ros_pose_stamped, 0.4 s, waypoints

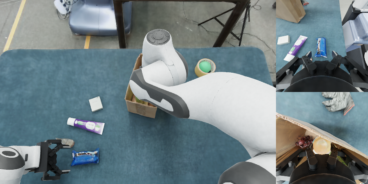R 622 -46 99, 1 0 -100, -96 -28 -1, 60. L 286 269 78, 10 -57 -81, -98 -18 0, 78. Camera 255 -7 871, 39 2 -92, 6 -100 0
right_pose: {position: {x: 0.6221, y: -0.0457, z: 0.0990}, orientation: {x: -0.800, y: 0.600, z: -0.003, w: 0.004}}
right_gripper: {position: 0.0601}
left_pose: {position: {x: 0.2863, y: 0.2693, z: 0.0781}, orientation: {x: 0.731, y: -0.610, z: 0.234, w: 0.195}}
left_gripper: {position: 0.0782}

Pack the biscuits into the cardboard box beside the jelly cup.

right_pose: {position: {x: 0.6201, y: -0.0459, z: 0.0930}, orientation: {x: -0.796, y: 0.605, z: -0.002, w: -0.001}}
right_gripper: {position: 0.0203}
left_pose: {position: {x: 0.2863, y: 0.2693, z: 0.0781}, orientation: {x: 0.733, y: -0.608, z: 0.233, w: 0.196}}
left_gripper: {position: 0.0783}
